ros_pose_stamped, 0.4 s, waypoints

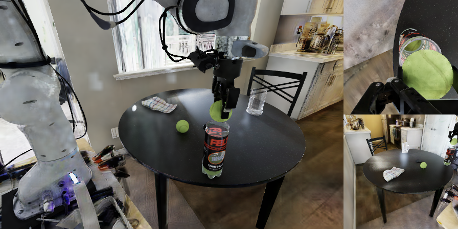R 419 -309 266, 0 1 -100, 60 80 0, 65. Camera -7 -556 503, 59 66 -47, 74 -67 -1
pose: {position: {x: 0.4193, y: -0.3087, z: 0.2663}, orientation: {x: -0.314, y: -0.949, z: -0.004, w: 0.003}}
gripper: {position: 0.0655}

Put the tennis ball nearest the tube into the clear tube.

pose: {position: {x: 0.4196, y: -0.3081, z: 0.2548}, orientation: {x: -0.312, y: -0.950, z: -0.003, w: 0.000}}
gripper: {position: 0.0261}
